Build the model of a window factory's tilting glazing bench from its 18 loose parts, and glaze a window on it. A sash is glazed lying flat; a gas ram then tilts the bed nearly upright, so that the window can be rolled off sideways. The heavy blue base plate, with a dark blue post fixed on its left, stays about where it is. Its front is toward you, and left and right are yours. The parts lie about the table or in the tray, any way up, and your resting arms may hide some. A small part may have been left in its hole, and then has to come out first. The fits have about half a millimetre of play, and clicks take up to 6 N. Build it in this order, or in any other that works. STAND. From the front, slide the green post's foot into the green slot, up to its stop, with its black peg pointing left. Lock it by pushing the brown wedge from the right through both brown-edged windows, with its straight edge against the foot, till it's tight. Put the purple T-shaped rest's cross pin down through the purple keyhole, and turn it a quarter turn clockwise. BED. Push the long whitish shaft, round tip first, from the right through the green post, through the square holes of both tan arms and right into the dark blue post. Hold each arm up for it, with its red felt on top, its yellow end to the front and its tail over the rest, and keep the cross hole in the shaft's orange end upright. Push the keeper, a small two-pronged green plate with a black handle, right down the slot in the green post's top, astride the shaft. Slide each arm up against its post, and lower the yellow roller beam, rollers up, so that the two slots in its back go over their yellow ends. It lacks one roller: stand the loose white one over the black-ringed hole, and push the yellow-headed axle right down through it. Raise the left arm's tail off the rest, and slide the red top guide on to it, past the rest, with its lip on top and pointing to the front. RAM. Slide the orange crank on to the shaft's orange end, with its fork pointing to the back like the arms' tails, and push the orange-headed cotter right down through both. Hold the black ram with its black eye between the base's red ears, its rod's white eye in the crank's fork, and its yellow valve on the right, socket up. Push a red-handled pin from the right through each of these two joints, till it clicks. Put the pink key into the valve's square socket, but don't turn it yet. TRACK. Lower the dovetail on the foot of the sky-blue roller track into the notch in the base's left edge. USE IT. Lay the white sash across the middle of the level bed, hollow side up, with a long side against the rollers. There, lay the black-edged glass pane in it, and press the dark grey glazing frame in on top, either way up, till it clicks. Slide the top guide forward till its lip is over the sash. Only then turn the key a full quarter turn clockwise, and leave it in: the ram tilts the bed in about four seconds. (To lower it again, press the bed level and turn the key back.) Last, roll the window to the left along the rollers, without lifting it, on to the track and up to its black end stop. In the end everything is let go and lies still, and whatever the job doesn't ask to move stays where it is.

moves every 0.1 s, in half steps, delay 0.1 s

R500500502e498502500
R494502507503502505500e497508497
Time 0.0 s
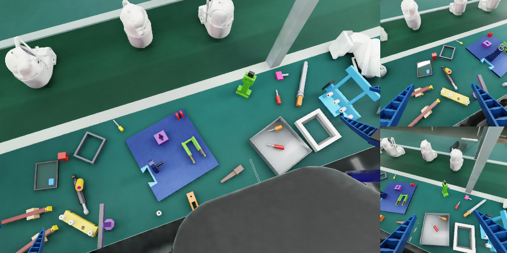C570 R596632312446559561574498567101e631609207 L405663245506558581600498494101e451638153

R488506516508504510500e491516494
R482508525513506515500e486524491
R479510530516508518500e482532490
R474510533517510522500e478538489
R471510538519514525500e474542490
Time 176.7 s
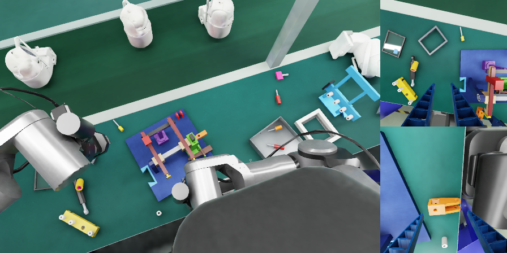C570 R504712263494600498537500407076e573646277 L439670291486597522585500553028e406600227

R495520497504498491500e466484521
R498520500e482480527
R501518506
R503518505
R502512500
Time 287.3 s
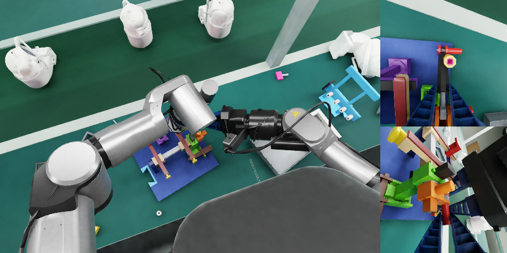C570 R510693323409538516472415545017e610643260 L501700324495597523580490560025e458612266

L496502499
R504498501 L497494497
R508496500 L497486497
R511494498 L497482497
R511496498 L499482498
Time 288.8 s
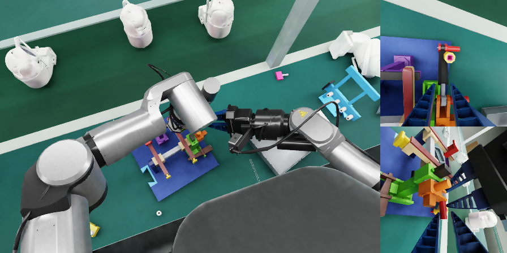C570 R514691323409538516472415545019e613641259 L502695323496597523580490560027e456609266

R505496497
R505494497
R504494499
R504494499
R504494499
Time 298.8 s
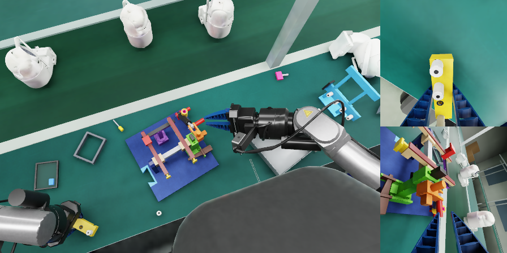C570 R515688322409538516472415545019e615639259 L419713247500600500541500591030e415630184

L549484536504488493490e496502526
L556478542504484493490e495504532
L565472546504484491490e494504536
L571468547503482488490e495502540
L576466544503480488490e494500544
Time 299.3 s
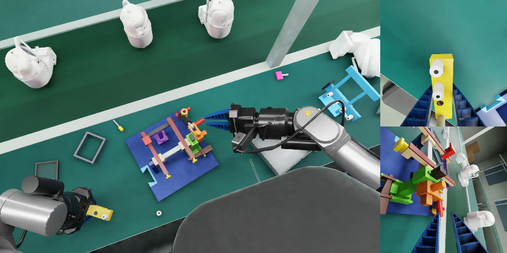C570 R515688322409538516472415545019e615639259 L431707257506600504526494596030e413630191

L578462543501480488490e494498546
L582460537498480489490e495496548
L581458533498480489490e495494550
L579456522498480491490e495492548
L574458515496480493490e497490549
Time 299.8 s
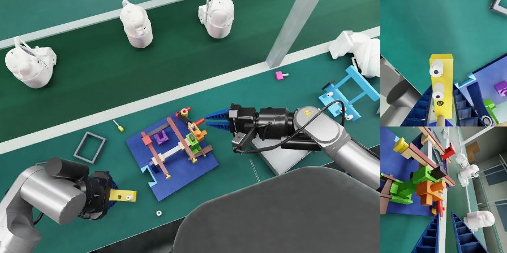C570 R515688322409538516472415545019e615639259 L450697267514599506504494600030e412629203

L572460510496482493490e499488549
L565460505495482495490e499486547
L558464497493482496490e499486547
L553468494492484498490e502484546
L545470492494486501490e501484541
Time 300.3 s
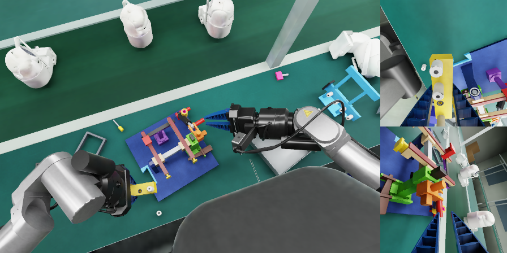C570 R515688322409538516472415545019e615639259 L466687268518598504483499599030e411625214

L538474488494486501490e502484535
L532478487494488501490e501486531
L525484487494490501490e502488527
L519486488496492501490e501490521
L512490491498496501490e501492515
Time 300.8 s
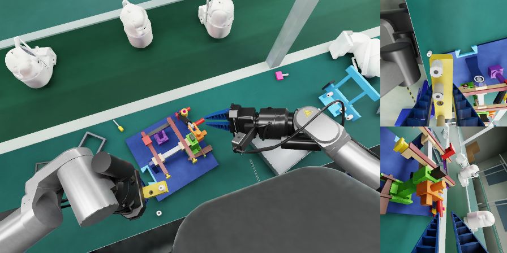C570 R515688322409538516472415545019e615639259 L474681266517599501471504595030e412622222

L508496494498498501490e502496511
L505500495e501498504
L505500495
L503500497
hold
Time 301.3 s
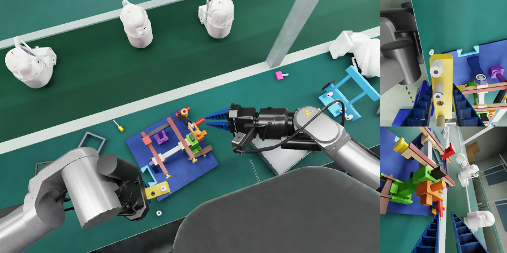C570 R515688322409538516472415545019e615639259 L475680265516599500469505595030e412621225

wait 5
L509502506500498500490e504502509
L530506523498492500490e518502537
L554512543496486501490e537500572
L573516556495484505490e555490599
L579520559495482511490e571478611
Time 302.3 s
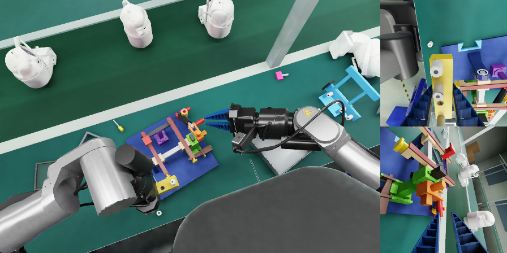C570 R515688322409538516472415545019e615639259 L483682270516599498462508592030e417620234

L573520558498482518490e582468607
L557520554503484521490e581462593
L539516546506488520490e568462569
L518510531505494513490e544474541
L507502514503498507490e519488517
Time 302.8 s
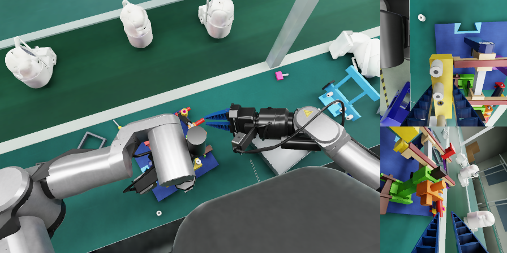C570 R515688322409538516472415545019e615639259 L498687282502600499448501585030e435614256

L501500504
hold
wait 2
L498504501
L498506501
L498508500
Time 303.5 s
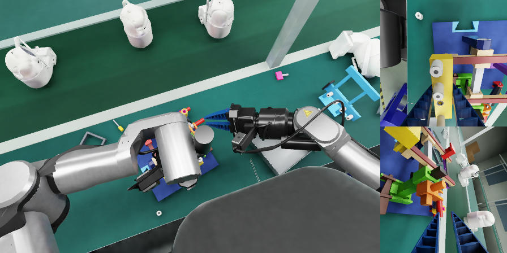C570 R515688322409538516472415545019e615639259 L498687283500600500448500585030e437612258

L500508500
L500506500
L502506500
L502508500
L502508500e500494502
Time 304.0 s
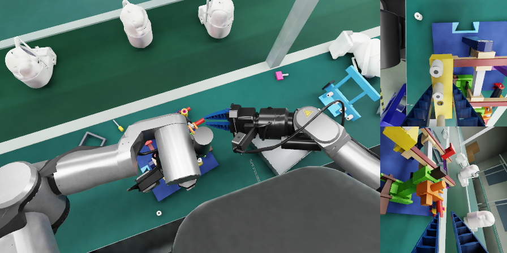C570 R515688322409538516472415545019e615639259 L498689283499600500447500585030e437613258

L500508500e500494502
L500506500
L500504500
hold
hold
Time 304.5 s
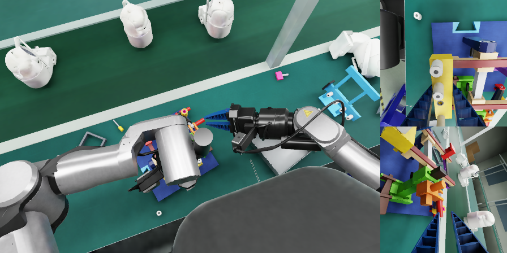C570 R515688322409538516472415545019e615639259 L498690283499600500447500585030e437613258

hold
L502504500
L502506500
L500508500
L500508500
L500506500
L500506500
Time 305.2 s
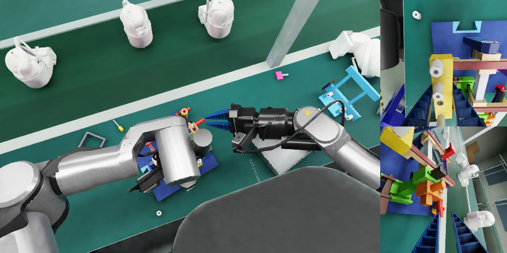C570 R515688322409538516472415545019e615639259 L498692283500600500447500585030e437613257

L500506500
L502508500
L502508500
L500506500
hold
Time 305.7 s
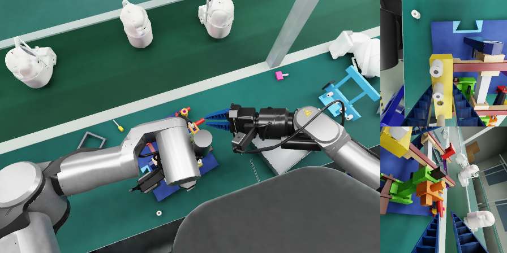C570 R515688322409538516472415545019e615639259 L498693283500600500447500585030e437614257

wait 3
L500502500500500500514
L500500500500500500507
L500500500500500500505
hold
L502486500
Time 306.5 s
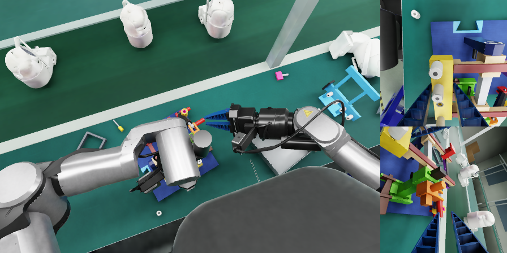C570 R515688322409538516472415545019e615639259 L498694283500600500447500585037e437614257

L502474500
L500476502
L500476502
L500472500
L501476502
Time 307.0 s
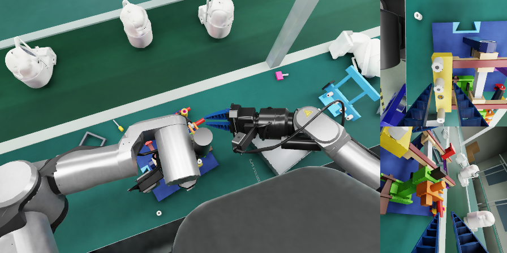C570 R515688322409538516472415545019e615639259 L498689283500600500447500585036e437612258

L500488502
L500496500
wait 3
L501490496499502498500e493500496
L500470484496508489500e475500484
L493444470494514480500e452502468
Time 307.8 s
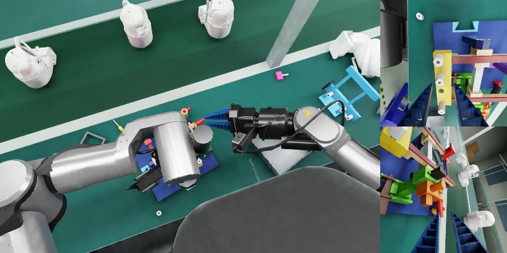C570 R515688322409538516472415545019e615639259 L498685282502600499449502586036e435611257

L481424459495520476500e435502452
L470410452500524475500e428500440
L457408447503528478500e426498430
L447416447508530483500e433492427
L446432449510528490500e442490429
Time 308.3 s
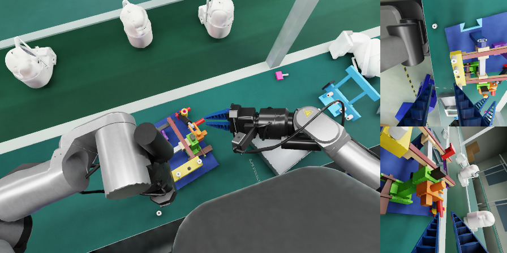C570 R515688322409538516472415545019e615639259 L491665270520598495471510595036e420610245

L453452456509522496500e456488443
L470472470506514499500e474492463
L486490489504506499500e490498483
hold
hold
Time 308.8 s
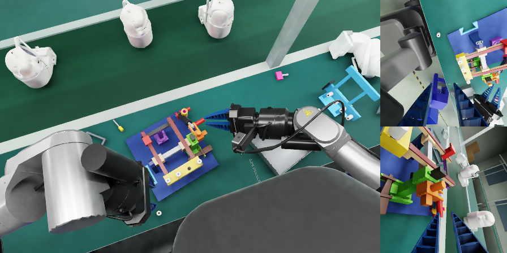C570 R515688322409538516472415545019e615639259 L483656262522597498486505599036e412609234

hold
hold
L501510504e500504498
L502538509499500496500e497518485
L500578510499502494500e495534468
L492614506499502494500e493544451
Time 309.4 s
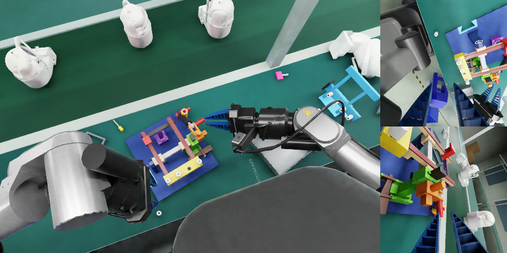C570 R515688322409538516472415545019e615639259 L483661264525597499487504599036e411611231

L483640494499506496500e494550439
L475654474500510498500e495550431
L472654452501514502500e498544428
L472640436499516504500e499536434
L478610437500516502500e500526445
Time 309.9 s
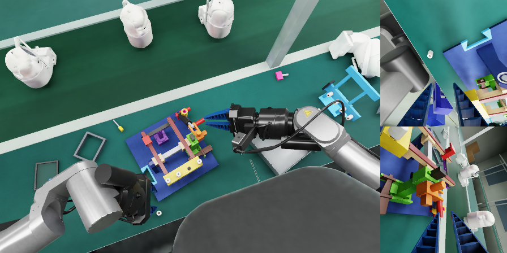C570 R515688322409538516472415545019e615639259 L479696261526596501497500600036e410622217

L486568454500510502500e500514465
L495528476e501506486
L497508493
hold
hold
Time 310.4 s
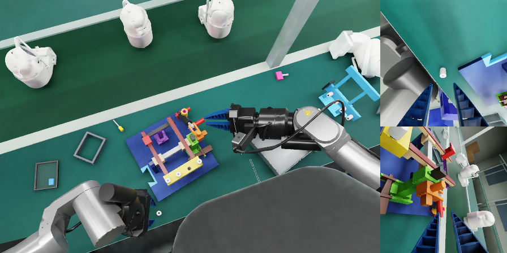C570 R515688322409538516472415545019e615639259 L476707254525597500504500600036e410625210

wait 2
L502512499498498500494
L506522499498494500494
L511528498499494498500
L511528496499494498500
L505518495
